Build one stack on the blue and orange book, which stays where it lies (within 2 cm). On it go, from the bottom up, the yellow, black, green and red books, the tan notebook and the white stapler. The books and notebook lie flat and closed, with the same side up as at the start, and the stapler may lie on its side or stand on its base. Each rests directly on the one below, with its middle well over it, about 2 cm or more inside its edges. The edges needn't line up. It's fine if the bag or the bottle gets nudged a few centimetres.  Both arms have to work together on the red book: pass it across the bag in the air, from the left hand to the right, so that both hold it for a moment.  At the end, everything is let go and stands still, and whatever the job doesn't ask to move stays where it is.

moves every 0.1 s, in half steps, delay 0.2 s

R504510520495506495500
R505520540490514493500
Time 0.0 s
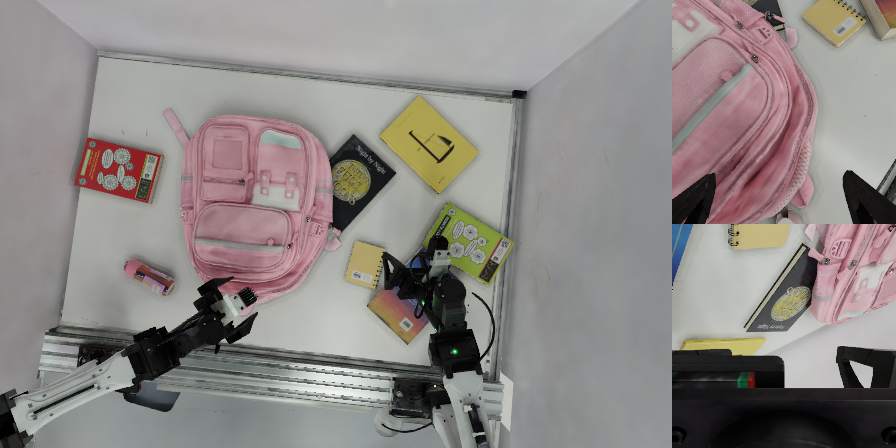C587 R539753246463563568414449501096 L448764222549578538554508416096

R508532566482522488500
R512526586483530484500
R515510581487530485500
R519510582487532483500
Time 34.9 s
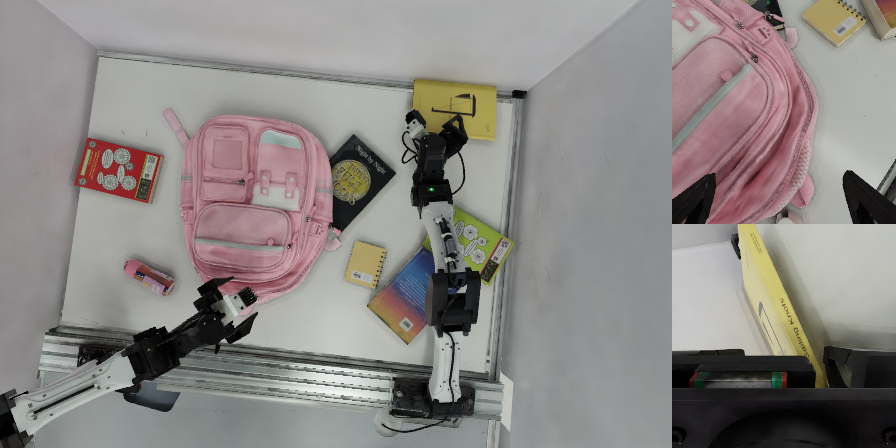C587 R574788327540549577460585467069 L448764222549578538554508416096

R498488536509448474482
R502486537513448473476
R507478540518450474487
R511480538521458478477
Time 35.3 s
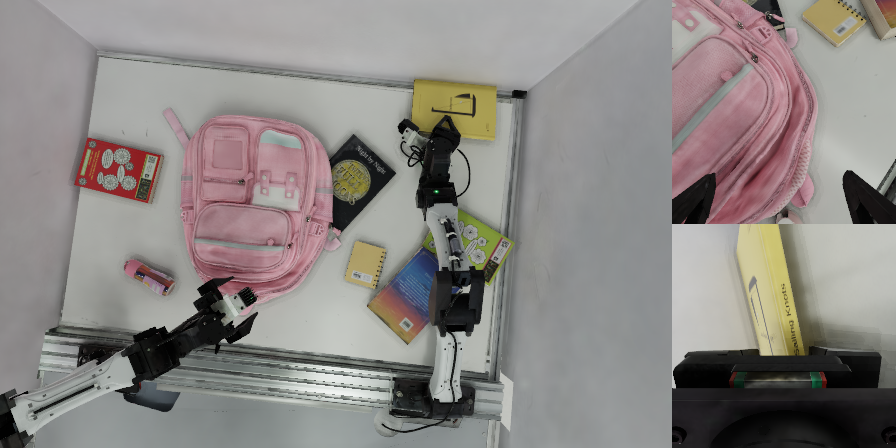C587 R571791328526550582476586455043 L448764222549578538554508416096

R513482538522466481484
R515484531521478488473
R516490527518488491482
R516504514511494495489
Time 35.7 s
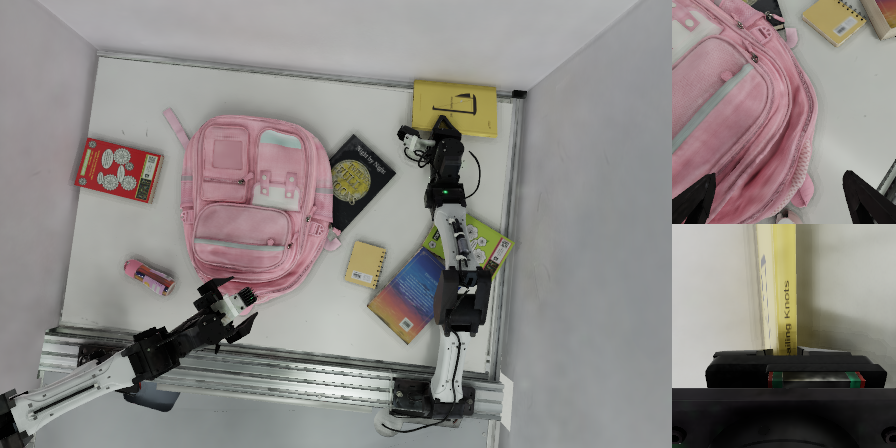C587 R570788332511545589494589456012 L448764222549578538554508416096

R514506506507498496490
R515498500508498498490
R512488492508498498490
R512472482508498498490
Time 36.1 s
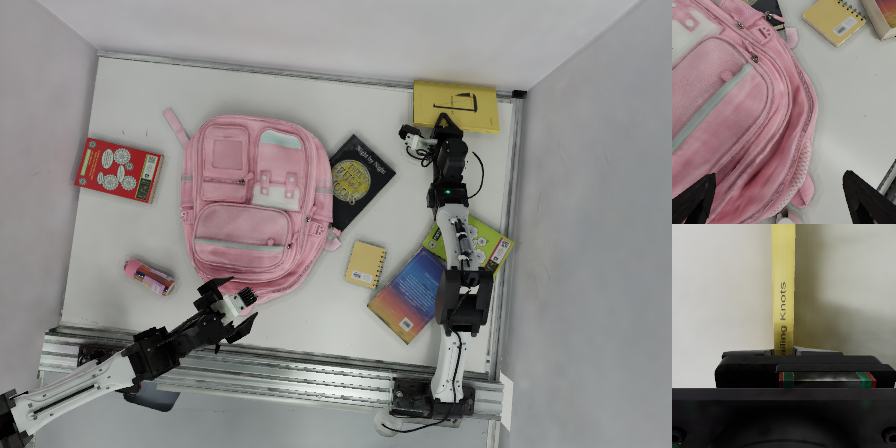C587 R571787332510543590495590457011 L448764222549578538554508416096

R511454474
R510430462
R509408458
R507392442505504496490
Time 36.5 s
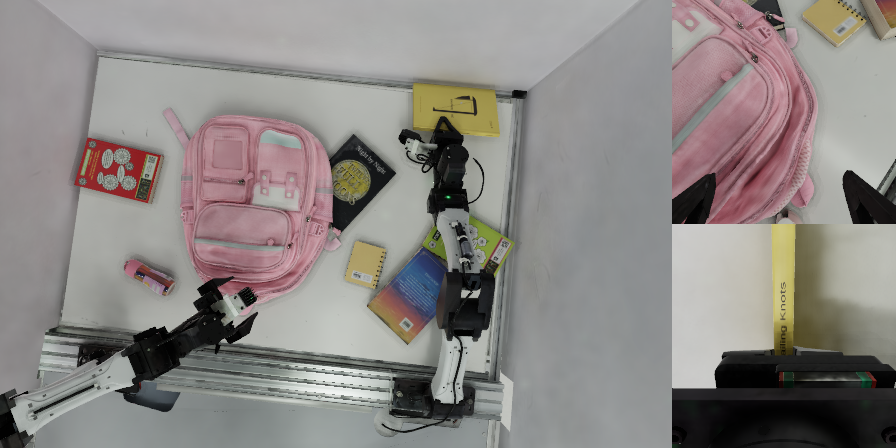C587 R570785328508543590495590457011 L448764222549578538554508416096

R501378431509508495490
R495362423515510496490
R493338425524514495490
R498344465532512495490
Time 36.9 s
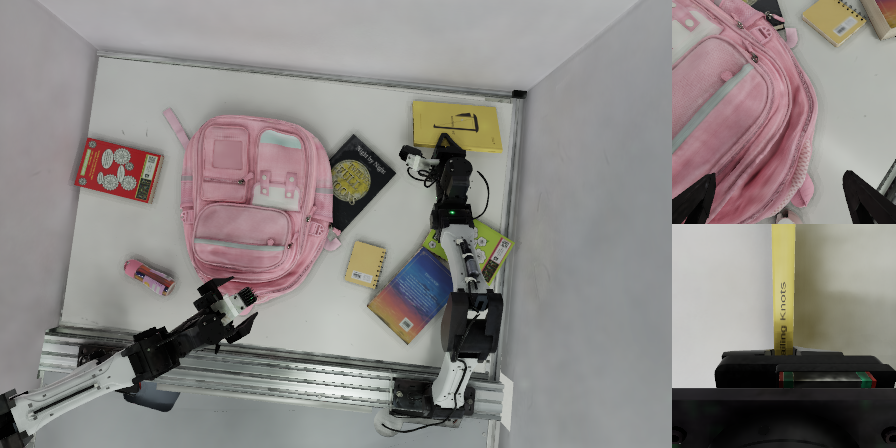C587 R569780313508553585496585448011 L448764222549578538554508416096

R501354473538514495490
R506378471538516495490
R507406450534520497490
R505410445534520497490
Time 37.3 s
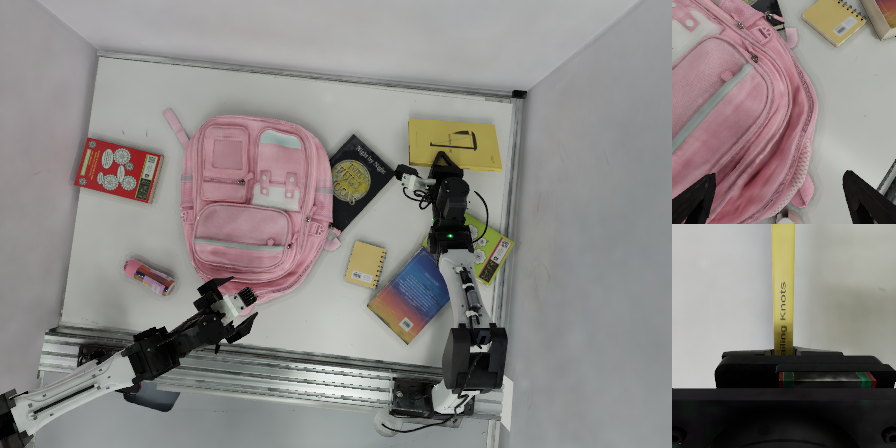C587 R565771303509552585496585448011 L448764222549578538554508416096

R501396452541520497490
R501382458547520497490
R503378460549522497490
R503382460547522497490
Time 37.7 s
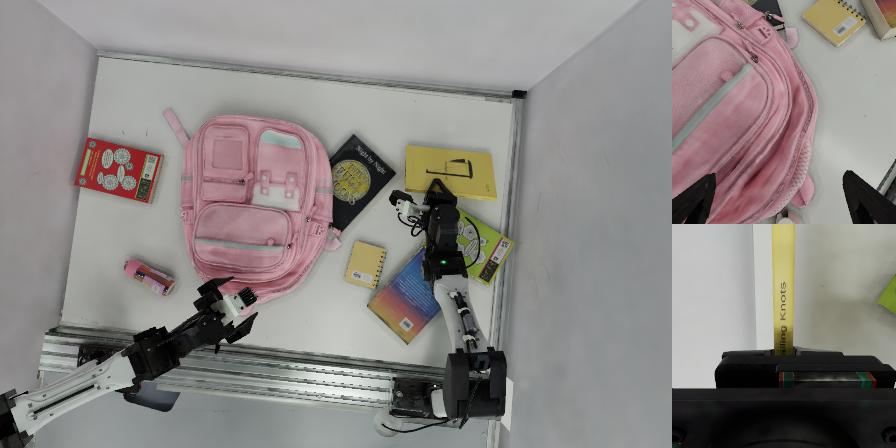C587 R563774286512557581496582443011 L448764222549578538554508416096

R503390458545524498490
R503398453543524498490
R503404451541524499490
R505408451542524501490
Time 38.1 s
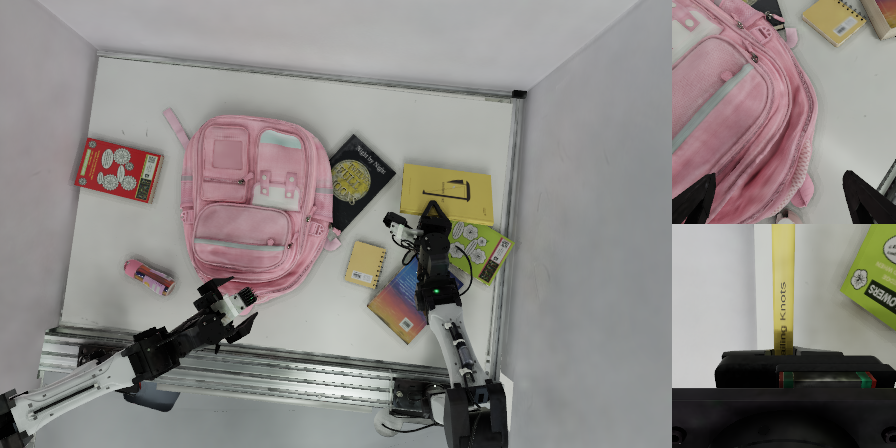C587 R559770273516553583496584447011 L448764222549578538554508416096

R505410451542524501490
R506414448540526501490
R504418447538526502490
R503420445536528502490
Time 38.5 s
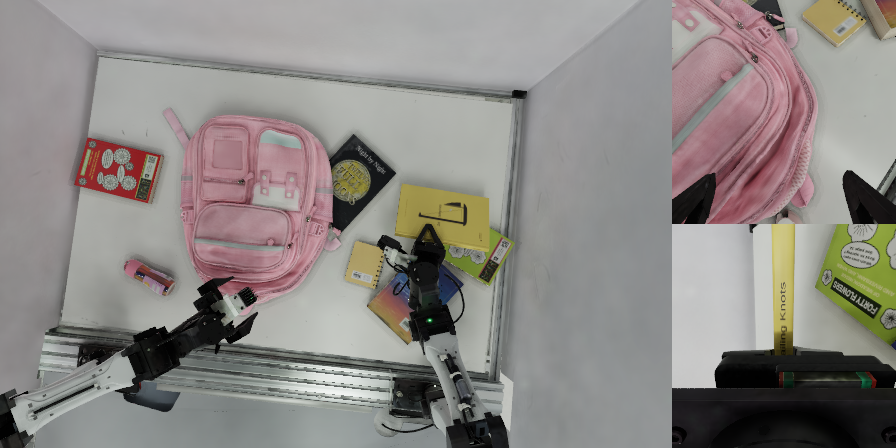C587 R556768259520550584496586449011 L448764222549578538554508416096

R506430440532528501490
R509440435529528500490
R510460433525530501490
R512474430523530500490
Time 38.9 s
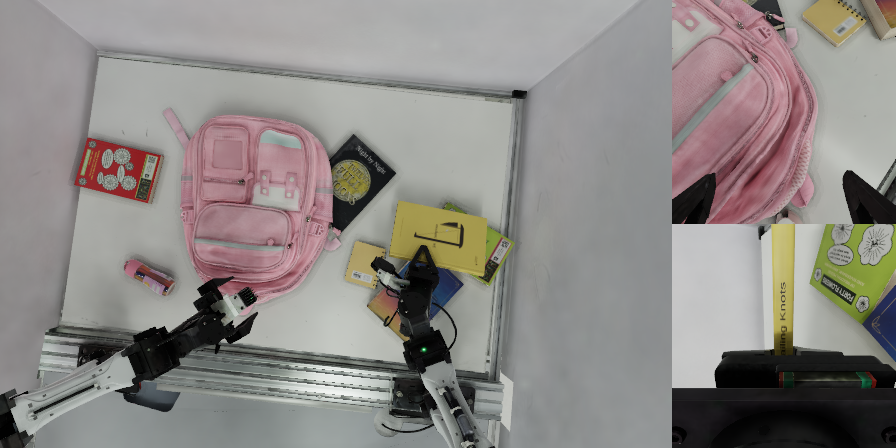C587 R552763245522544587494590456011 L448764222549578538554508416096

R513484434521532500490
R513492434521532500490
R515496435521534500490
R515498435523534502490
